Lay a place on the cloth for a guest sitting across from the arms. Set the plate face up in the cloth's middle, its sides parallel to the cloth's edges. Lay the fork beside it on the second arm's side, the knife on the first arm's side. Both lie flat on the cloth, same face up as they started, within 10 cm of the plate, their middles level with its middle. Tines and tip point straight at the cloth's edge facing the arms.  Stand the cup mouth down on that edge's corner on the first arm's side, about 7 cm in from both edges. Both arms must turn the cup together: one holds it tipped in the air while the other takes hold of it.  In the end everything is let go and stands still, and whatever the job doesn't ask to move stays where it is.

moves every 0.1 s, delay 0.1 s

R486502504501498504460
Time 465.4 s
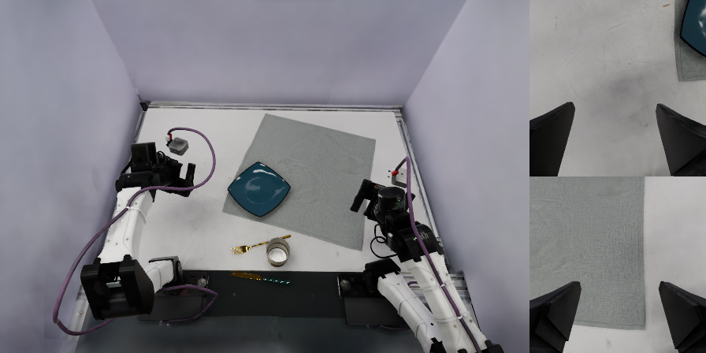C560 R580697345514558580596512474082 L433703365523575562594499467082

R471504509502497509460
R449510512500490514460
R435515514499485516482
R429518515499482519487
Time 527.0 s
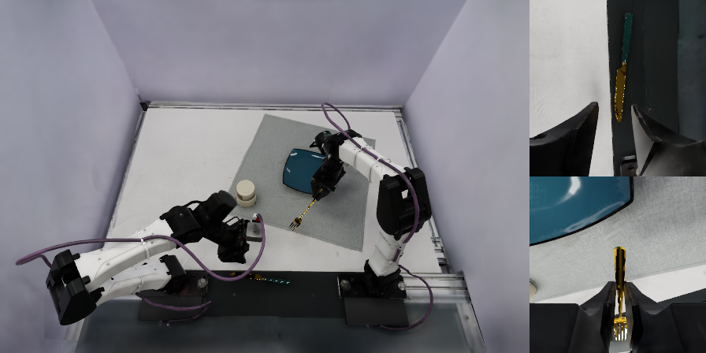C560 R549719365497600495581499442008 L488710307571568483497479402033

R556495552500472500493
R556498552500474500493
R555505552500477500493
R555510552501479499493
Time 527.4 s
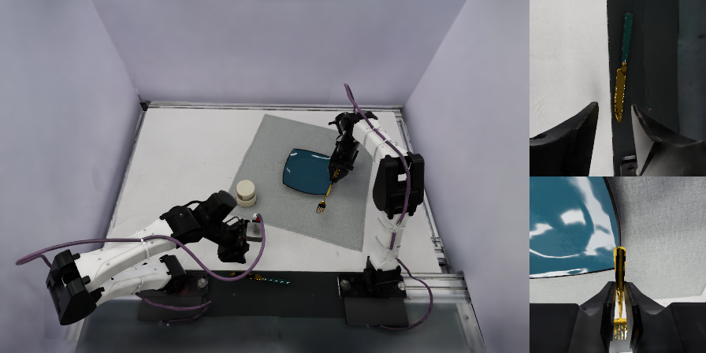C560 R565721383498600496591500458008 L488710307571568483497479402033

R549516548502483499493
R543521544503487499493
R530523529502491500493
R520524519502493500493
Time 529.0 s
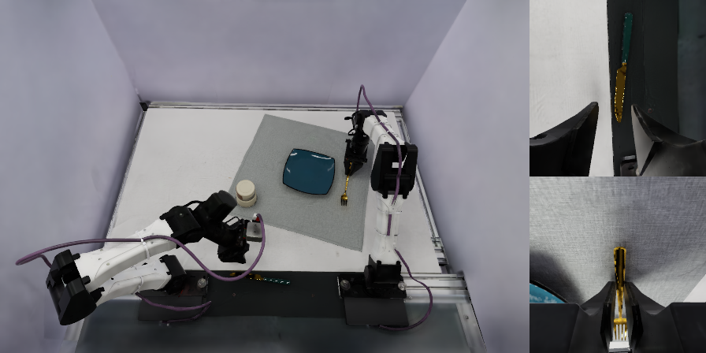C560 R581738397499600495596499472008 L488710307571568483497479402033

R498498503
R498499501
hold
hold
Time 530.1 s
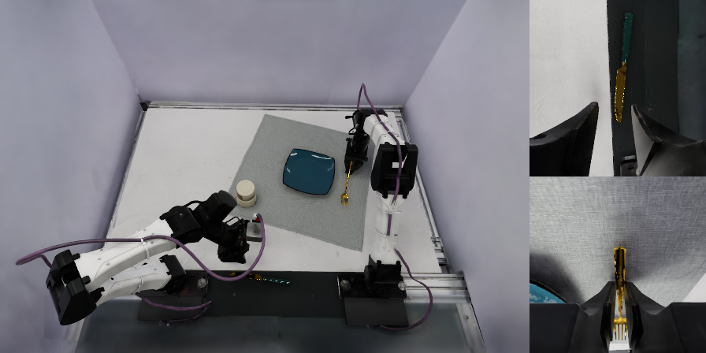C560 R581738398499600496596499473009 L488711307571568483497479402033

R500499499500501500520 L538524500516499503500
L547533493519502505500
R500487503504501500500 L550536487519504506500
R499475506508500500500 L550537486518504506500
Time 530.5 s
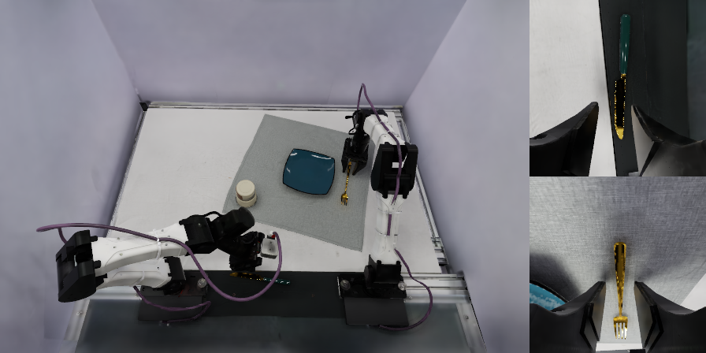C560 R581738398499600496596500473029 L497722300562577485488490401033

R500462513515501499500 L542528492515502503500
R501450519521501499500 L536518496511500500500
R503444503526502497500 L532499504508498494500
R503445486529503496500 L529488506506497491500
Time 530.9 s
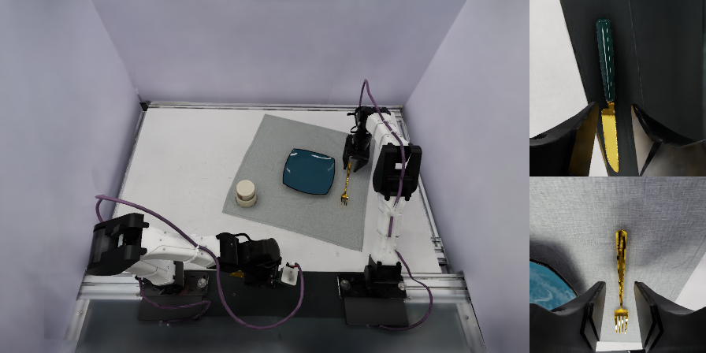C560 R581729400499600507596503473029 L503734295551585489483498402033

R503451459531503495500 L523485506504497491500
R505451452536504493500 L519486505503497493500
R505454449540505491500 L517487504502498494500
R504456449542505490500 L516487504502498494500
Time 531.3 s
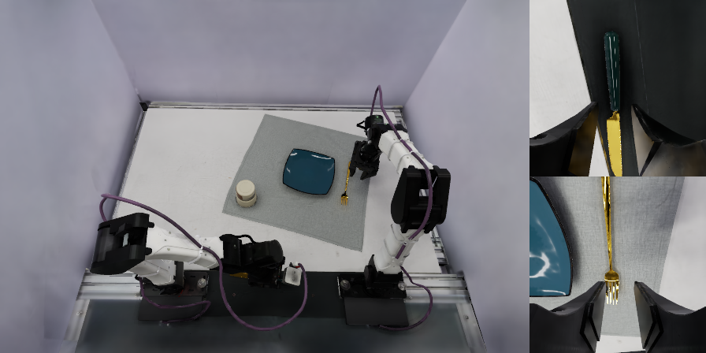C560 R582716377504595530596505471029 L505733296554584492484501401033

R505461448541506490500 L514489503502499494500
R507465445539507490500 L508494502501499496500
R505466450537506493500 L503498501
R503466454534505494500
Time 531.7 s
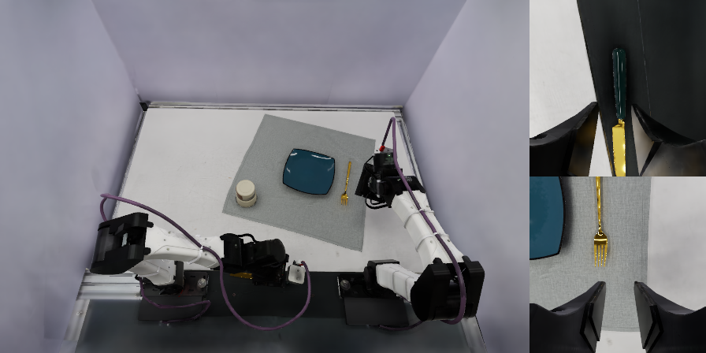C560 R581706355512577562596507472029 L508731297558581494485503401033

R502471469526503497500
R501480477517503498500
R505493489507504498500
R505502495502504498500
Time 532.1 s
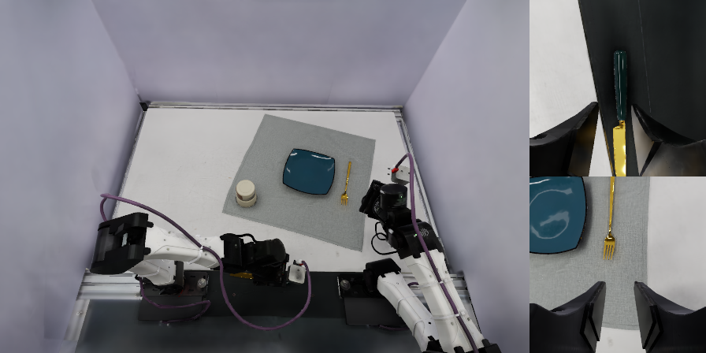C560 R579696345511559580596513477029 L509730297558581494486503401033

R506504499501504498500
R505503501501504499500
R504502502502503499500
R504501503502503499500
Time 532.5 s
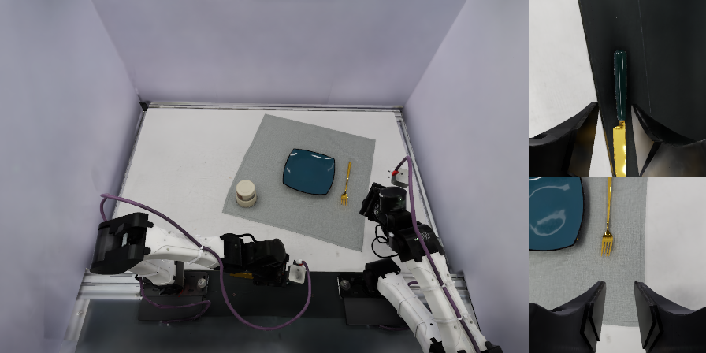C560 R580697344513560579596512475029 L509730297558581494486503401033

R503501503502503499500
R501498504503502500500
R500497504
R499496504
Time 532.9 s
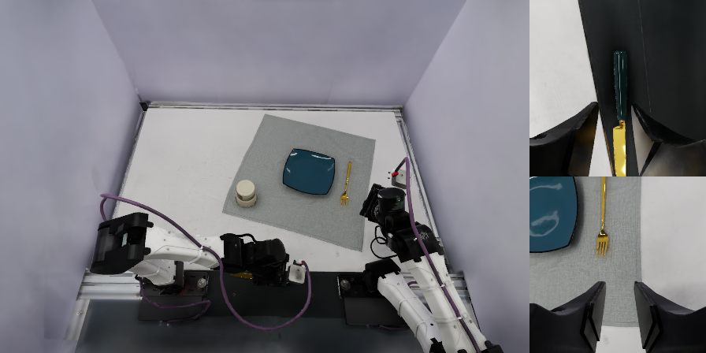C560 R581698344515559579596511473029 L509730297558581494486503401033

R499497503
R499497502
hold
hold
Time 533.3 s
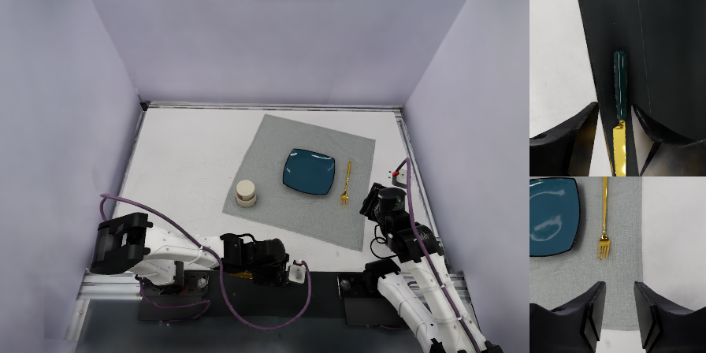C560 R581697345515558580595512473029 L509730297559581494486503401033

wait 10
L499503498500500502500
L498506497500499503500
L497507498500498504500
L496510498500498505500
L495513499500498506500
L495515500500498506500
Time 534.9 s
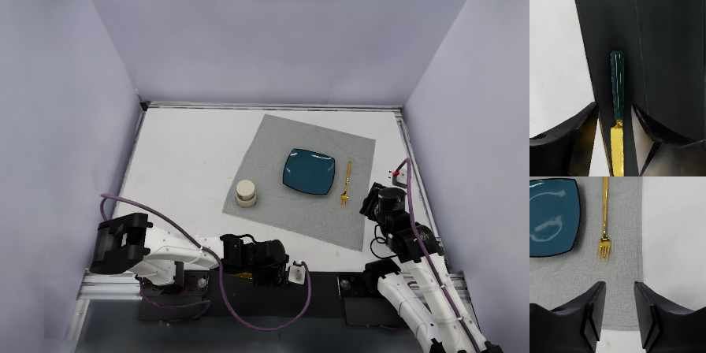C560 R581697345515558580595512473029 L508731296558581493486502401033

L494516500500499507500
L494516500500499507500
L495515500500499506500
L494515500500499507500
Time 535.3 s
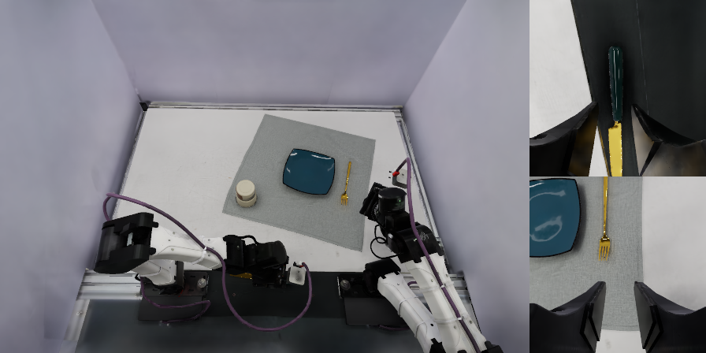C560 R581697345515558580595512473029 L507734296555583493486501401033

L494515500500499507500
L495513500500499506500
L494513500500499506500
L494513500501499506500
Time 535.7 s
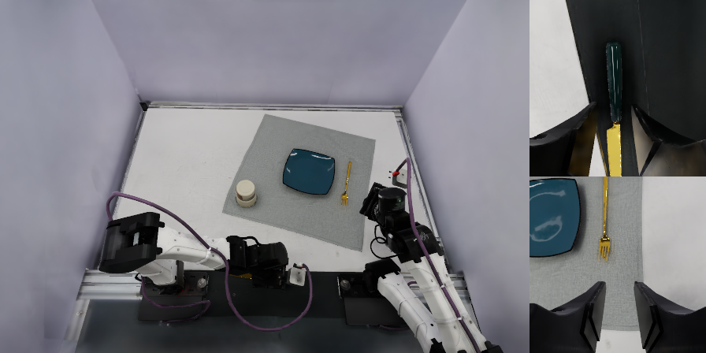C560 R581697345515558580595512473029 L507736296552585493486500401033

L495512500501499506500
L494514501500499506500
L494514501500499506500
L494513501501499506500
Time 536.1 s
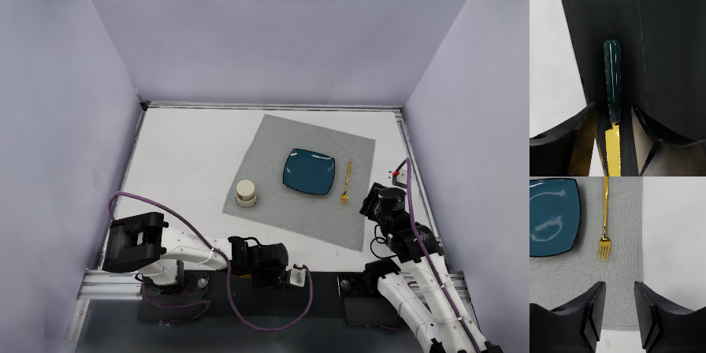C560 R581697345515558580596512473029 L506738296550586492486500401033

L494513501501499506500
L493514501500499506500
L494513501501499506500
L500500500500500500500
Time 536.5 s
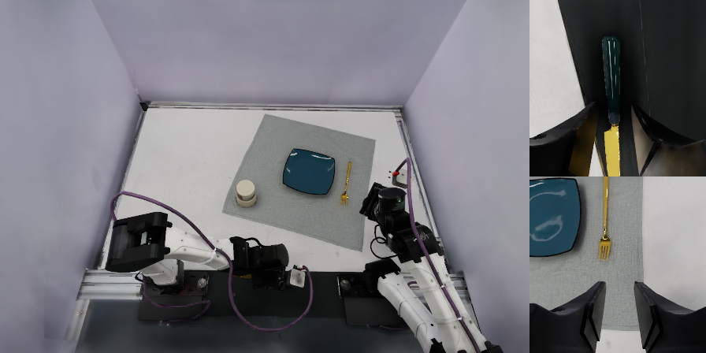C560 R581697345515558580596512473029 L505739296548587492486499401033

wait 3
L502496500500500498500
L504492500500500497500
L504493500
L503496500
L501500500500500500500
L500502500
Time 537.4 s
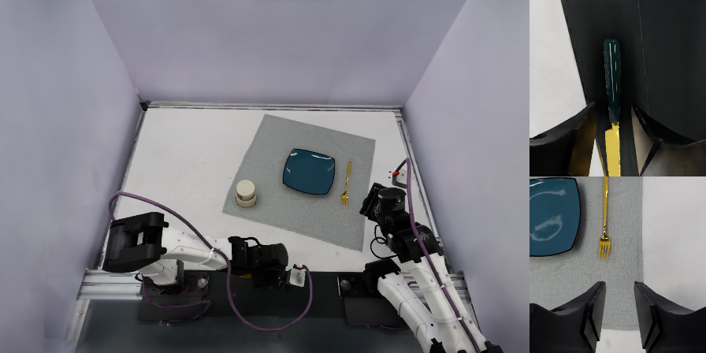C560 R581697345515558580596512473029 L506738296550586492486500401033

L500502500500500501468
L500502500500500501468
L500502500500500501479
L500502500500500501492
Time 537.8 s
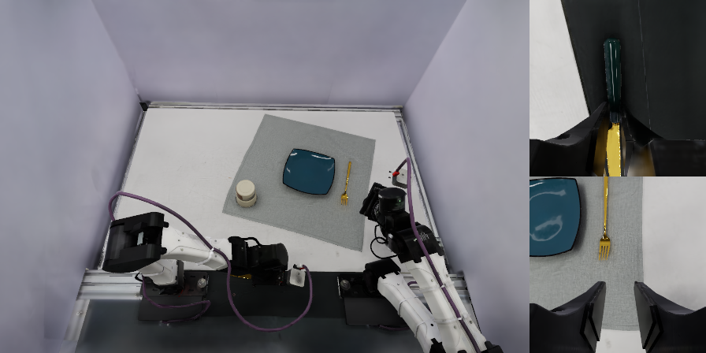C560 R581697345515558580596512473029 L506738296550586492486500401010

L500502500500500501492
L500502500500500501492
L500502500
L500502500
L500502500
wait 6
L500502500500500501514
L499502500500500501512
L499504500500500502510
L500502500
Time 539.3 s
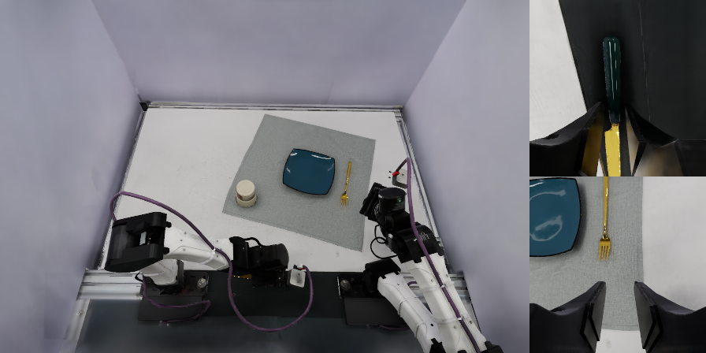C560 R581697345515558580596512473029 L506739295548587492486499401021

hold
L500499500
L501499500500500500495
L501498500500500499495
L501498500500500499481
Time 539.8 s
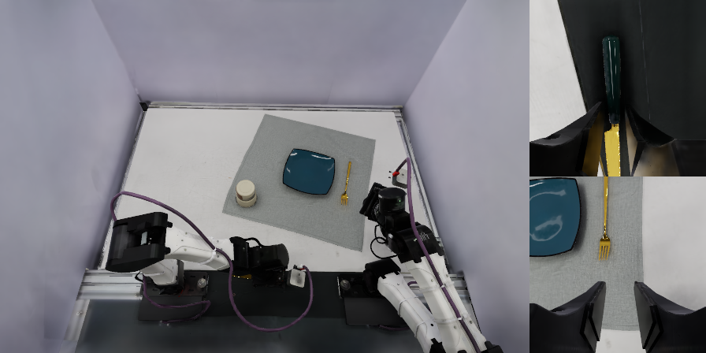C560 R581697345515558580596512473029 L506739295549587492486499401016

L501498500500500499484
L501498501500500499490
L501498501500500499490
L501498501500500499490
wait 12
L492488499501500503490
L483479498501500507490
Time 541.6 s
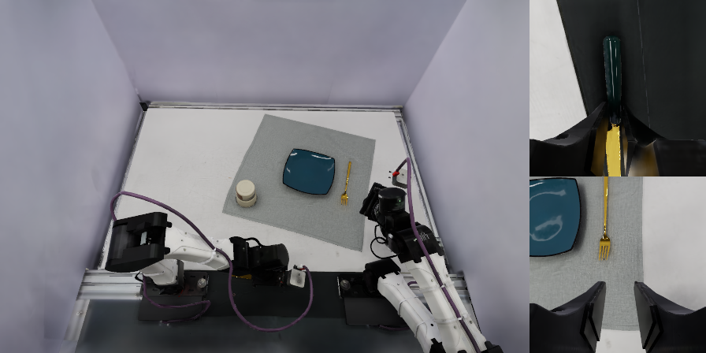C560 R581697345515558580596512473029 L506739295549587492485499401011

L485459506501498506490
L491443514501496504490
L495438526501492503490
L493440535500488504490
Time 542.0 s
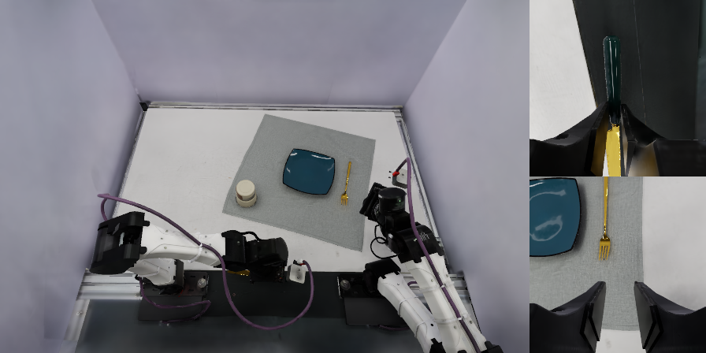C560 R581697345515558580596512473029 L506722298552585494489500401011

L490447541499486506490
L490450542499485507490
L492454546498484505490
L495459551498482504490
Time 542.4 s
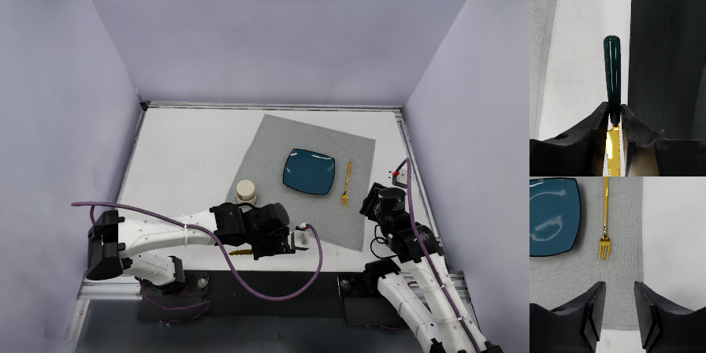C560 R581697345515558580596512473029 L508702312555583504506500400011

L495477550497482505490
L496489547497483506490
L497496542496485506490
L498500530496489505490
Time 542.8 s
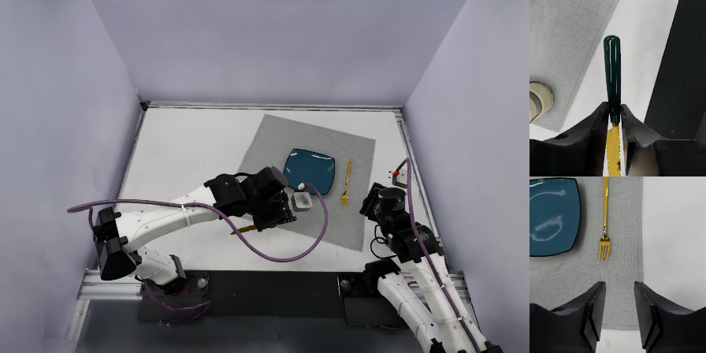C560 R581697345515558580596512473029 L508693329554583513524500403011

L498501533497487504490
L498503536496486503490
L499504544496483503490
L500504535497486503490
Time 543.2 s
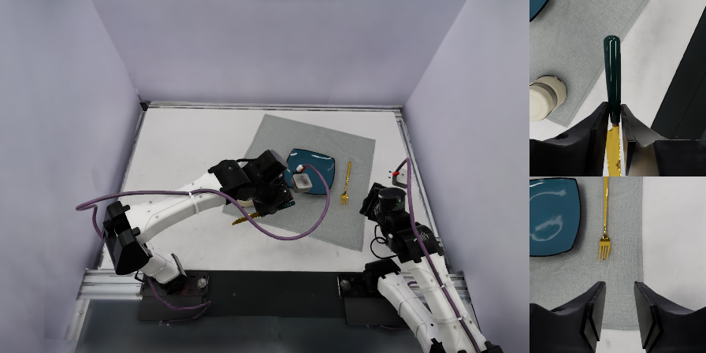C560 R581697345515558580596512473029 L508692340551584518536498407011

L500505534497485503490
L499505536497484503490
L499504546497481503490
L497506553497479503490
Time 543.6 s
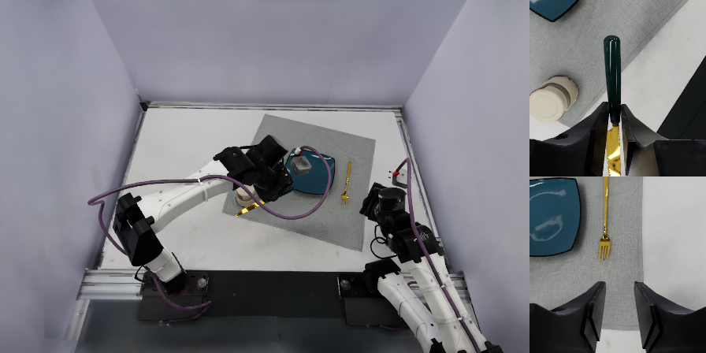C560 R581697345515558580596512473029 L509692350549584523548496412011

L496507552497479504490
L496507550497479504490
L497506550497479503490
L497507550497479503490
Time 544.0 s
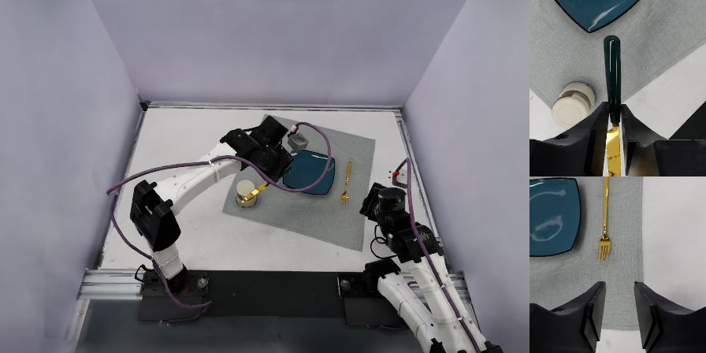C560 R581697345515558580596512473029 L510692366544584530563495423011

L497508550498480502490
L496509537498484503490
L495513536498485503490
L496515538498484502490
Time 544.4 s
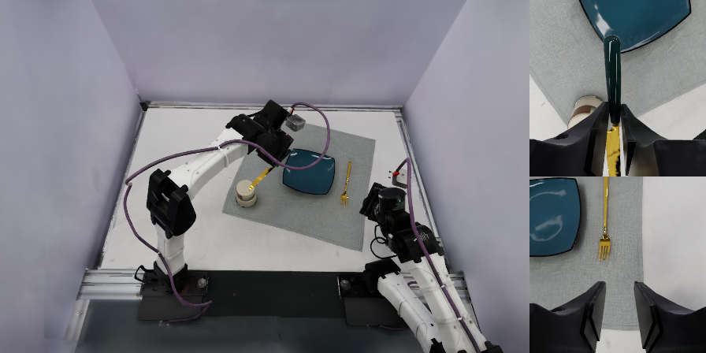C560 R581697345515558580596512473029 L510692378541584536574493433011

L498517546499482502490
L497517539498484502490
L496523537498485502490
L496528535498485502490
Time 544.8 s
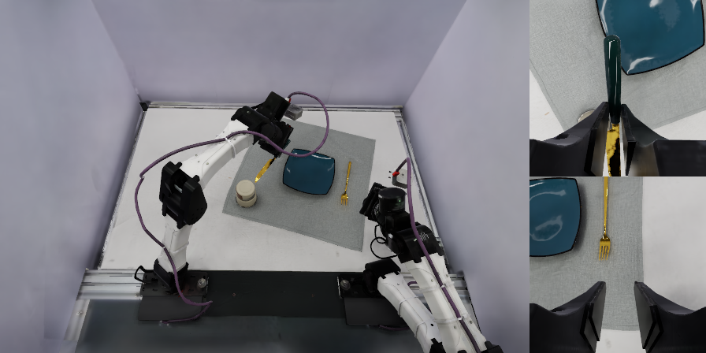C560 R581697345515558580596512473029 L512695390537584540581491442011

L497532540499484501490
L497527534500486501490
L498531534500486501490
L498532533501486501490
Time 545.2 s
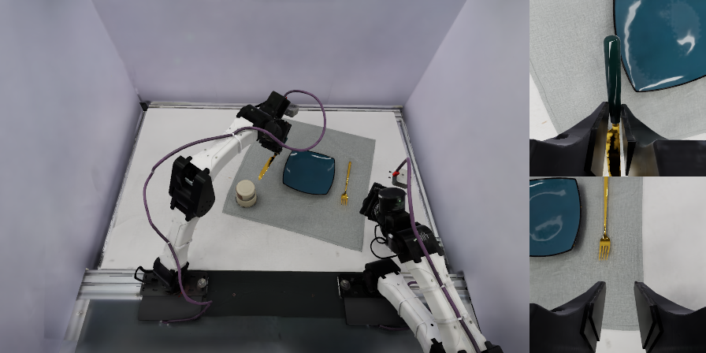C560 R581697345515558580596512473029 L511704397532585541587490452011

L500536538502485500490
L498531531502488501490
L497534531501489501490
L498533532502489501490
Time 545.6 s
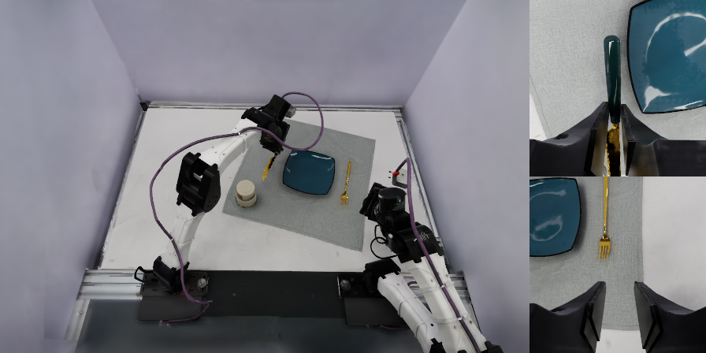C560 R581697345515558580596512473029 L512713403528586542591490460011

L499536536502489500490
L498541535502490501490
L497541531502491501490
L497530524503493501490
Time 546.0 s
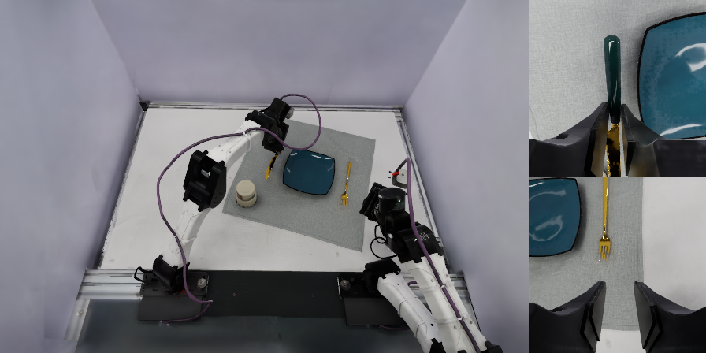C560 R581697345515558580596512473029 L512724410526586543593489466011

L498524520504495501490
L498521517504496500490
L497525515503496501490
L495527511501496502490
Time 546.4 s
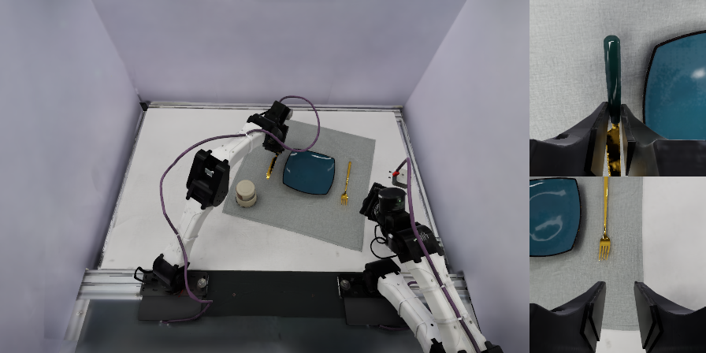C560 R581697345515558580596512473029 L514726414527584547593488466011

L492530507499496504490
L491530504498496504490
L490529503498496504490
L490529502498496504490
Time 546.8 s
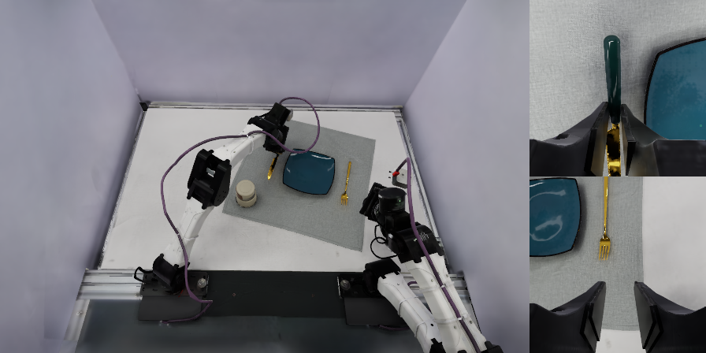C560 R581697345515558580596512473029 L514729414527584547593489466011

L490529503498496504490
L490529503498496504490
L490528503498496504490
L490525503498496504490
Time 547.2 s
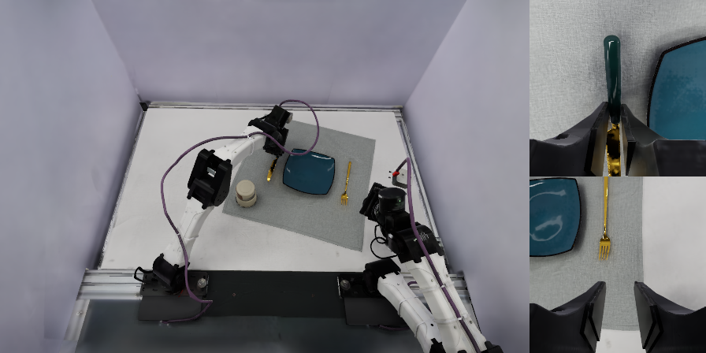C560 R581697345515558580596512473029 L514732414527585546594489466011

L490523503498496504490
L490521503499496504490
L490519504499496504490
L490519504499496504490
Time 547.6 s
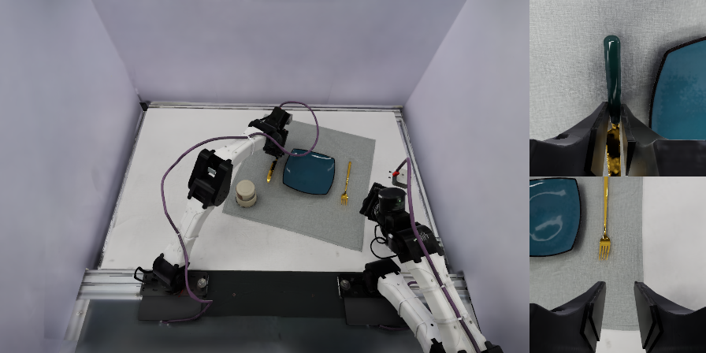C560 R581697345515558580596512473029 L514733414526585546594489467011

L490518504499496504490
L491517503499497503490
L494511502499498502490
L497504501
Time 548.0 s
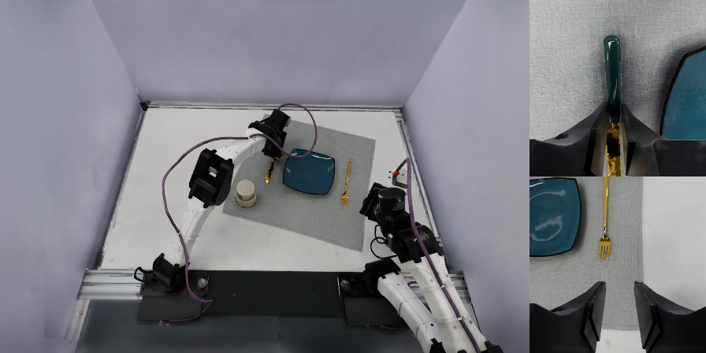C560 R581697345515558580596512473029 L511738415523586545595491469011

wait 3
L500502499
L500503499
L500503499
L500502499
L500502499500500500520
L500501499500500500520
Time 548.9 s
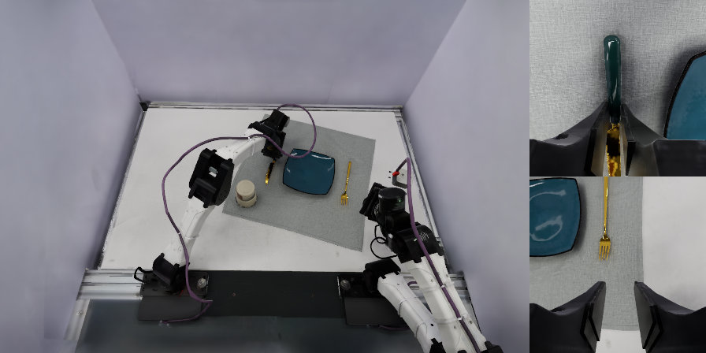C560 R581697345515558580596512473029 L511738415522586546595492470012

L500501499500500500518
L499502497
L501489499501500499500
L502476502504500498500
